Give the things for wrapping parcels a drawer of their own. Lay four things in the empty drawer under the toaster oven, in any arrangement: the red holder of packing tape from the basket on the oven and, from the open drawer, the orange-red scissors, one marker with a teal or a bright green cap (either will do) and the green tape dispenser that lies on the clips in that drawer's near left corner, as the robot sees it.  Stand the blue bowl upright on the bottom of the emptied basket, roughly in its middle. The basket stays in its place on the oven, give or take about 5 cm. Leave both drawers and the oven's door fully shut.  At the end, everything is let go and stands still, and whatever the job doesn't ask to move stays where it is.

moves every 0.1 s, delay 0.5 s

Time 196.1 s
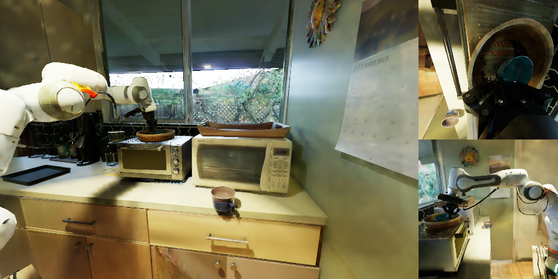C511 R410543502507596527514472595004e379496367

R494502500502499503495
R495502499502499502495
R496502497
R498501495
R499501495
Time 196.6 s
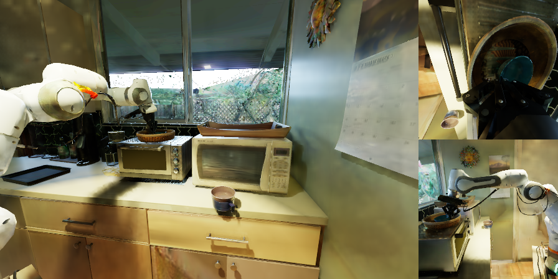C511 R410544502506596528514472595004e379496367

R500500496
hold
hold
hold
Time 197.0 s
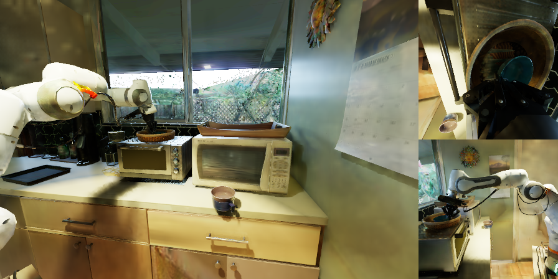C511 R409545503505595530514470594004e379495366

hold
hold
hold
hold
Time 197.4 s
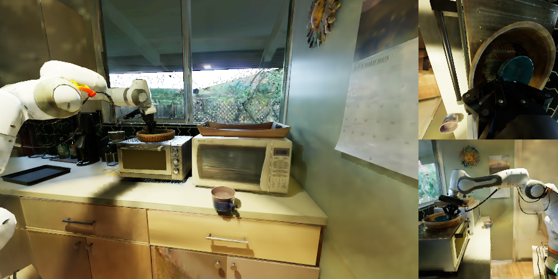C511 R408545501504595529514470594005e379494365

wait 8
R500500502500500500517
R500500502500500500517
R500500502500500500516
R500499502500500500507
R500498502
R499498501
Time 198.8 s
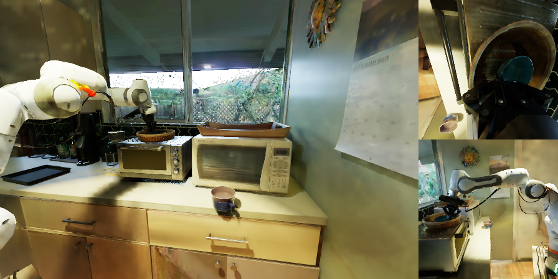C511 R409545501504595529514470594005e379494365

hold
hold
hold
hold
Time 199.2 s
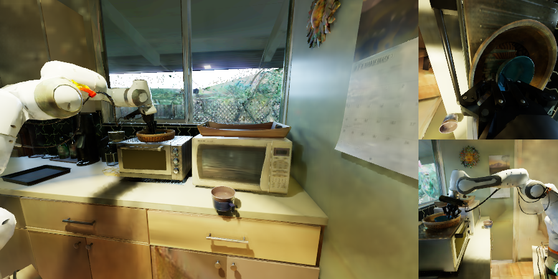C511 R409545502504595529514470594022e379494365

hold
R499482494
R498464489
R497454481
R497450473
R496460463500501500540
R495471455500501500540
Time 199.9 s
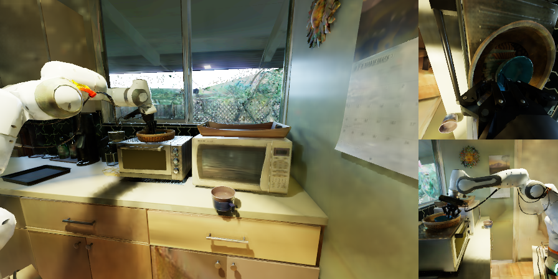C511 R409544502504596529514470595022e379494365

R495483448499501500540
R494491442499501500540
R495498452499501499540
R495499454499501499534
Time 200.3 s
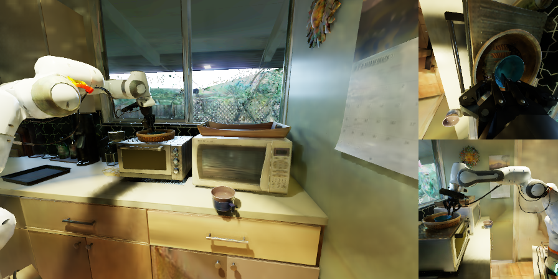C511 R407530496504595530513470594030e379491360

R495500458500500498525
R496501462501501498515
R498501469501501497506
R499501472502501497500
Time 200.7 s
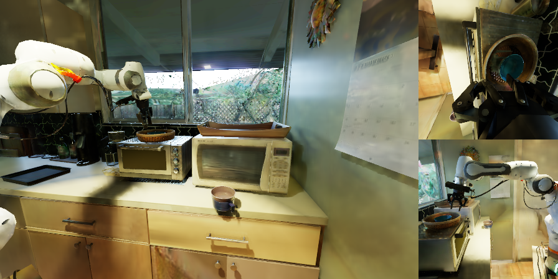C511 R406525486502596529514471595063e378486352

R499501476502501497500
R500502479502501498500
R500502480502501498500
R501501482502501498500
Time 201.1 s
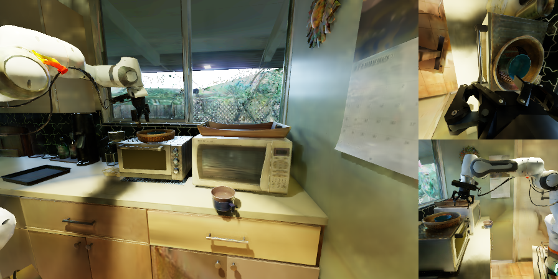C511 R404524477502596528514472595088e376481344

R501501483502501497500
R501501483502501497500
R501501485502501497500
R502502488502501498500
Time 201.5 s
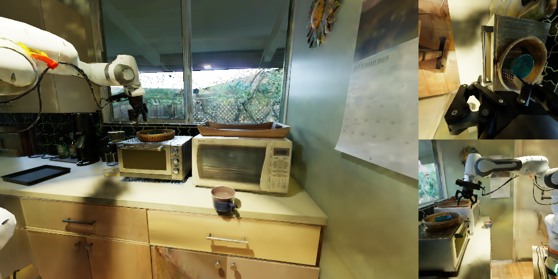C511 R404523472502596528514472595088e376480338

R502502491502501498500
R503502493502501497500
R503503494502501497500
R503502495502501497500
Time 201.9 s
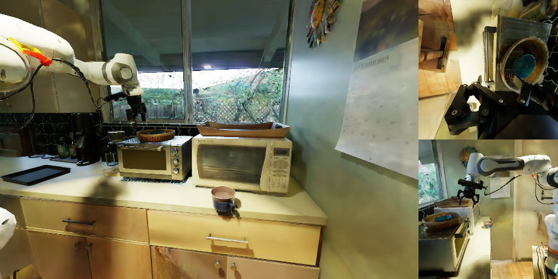C511 R403523469502596528514472595088e375479335

R502503494
R501502495
R500502497
hold
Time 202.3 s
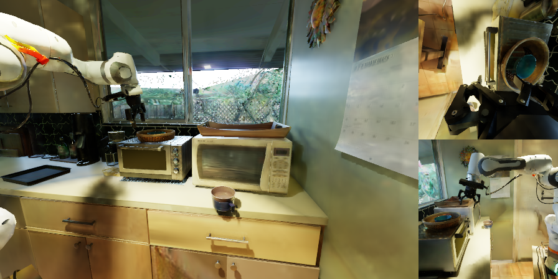C511 R403523469502596528513472595088e375478333

hold
hold
hold
R500499502
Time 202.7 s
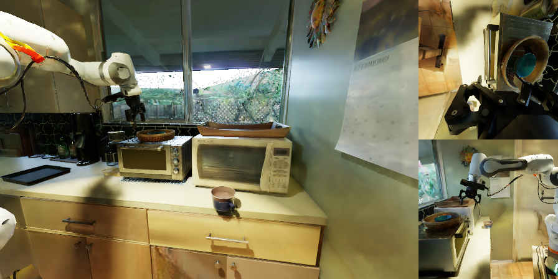C511 R404523467504595529513470595088e375478331

R500499502
R500499502
R501499502
R501499502
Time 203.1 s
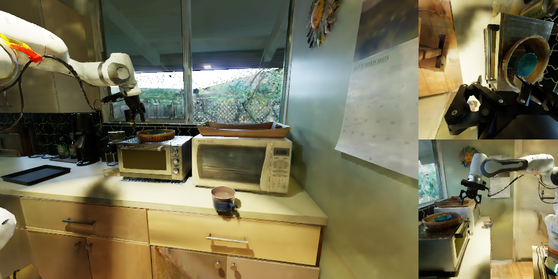C511 R403523467505595530514470594088e375477331

R501499502
R501499502
R501499502
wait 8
R499500498
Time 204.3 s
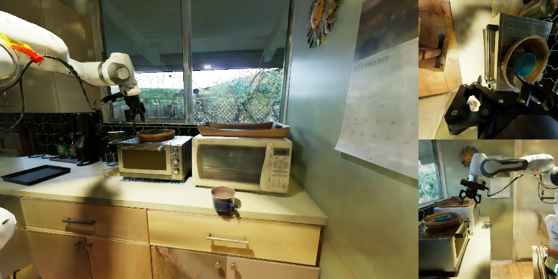C511 R404523467505595530514470594088e375478331

R500501498
R500501498
hold
hold
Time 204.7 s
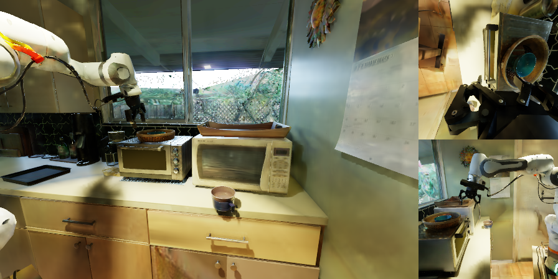C511 R404523468505595530514470594088e375478331

hold
hold
hold
hold
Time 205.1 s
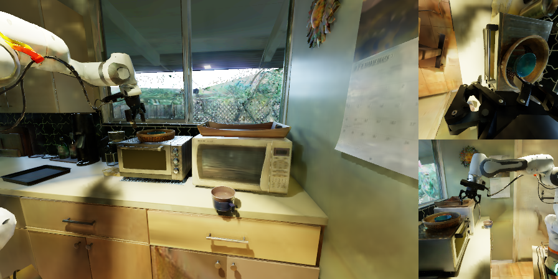C511 R404523467505595529514470594088e375478331

hold
hold
hold
hold
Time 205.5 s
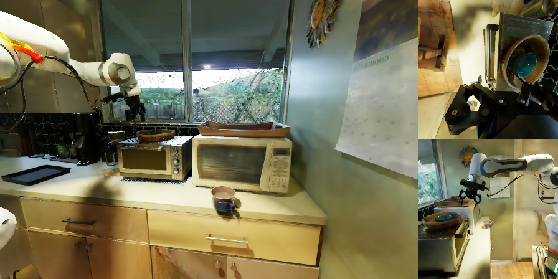C511 R404524467505596529514470594088e375478331

done
